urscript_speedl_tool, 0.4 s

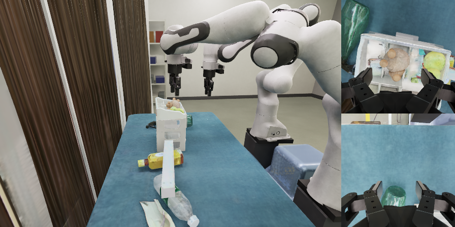R 242 273 1136, 0 100 0, 8 0 -100, 55. L 21 225 954, 0 100 0, 26 0 -97, 80. Camera 521, 0 34 94, 100 1 0

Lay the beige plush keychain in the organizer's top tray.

speedl(in_tool([0.000, 0.000, 0.000, 0.00, 0.00, 0.00]), a=5) # right
rq_move(90) # right
speedl(in_tool([0.038, 0.029, -0.113, 0.00, 0.00, 0.00]), a=5) # left
rq_move(15) # left
